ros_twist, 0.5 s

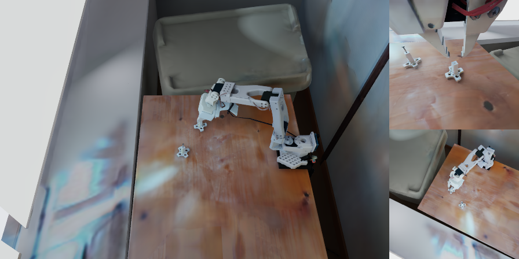R 259 -106 58, 31 -12 -94, -16 -98 7, 21. Camera 267 555 915, 1 -58 -82, -100 -2 0

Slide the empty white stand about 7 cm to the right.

twist: {linear: {x: -0.005, y: 0.006, z: -0.023}, angular: {x: 0.00, y: 0.01, z: 0.00}}
gripper: {position: 0.023}
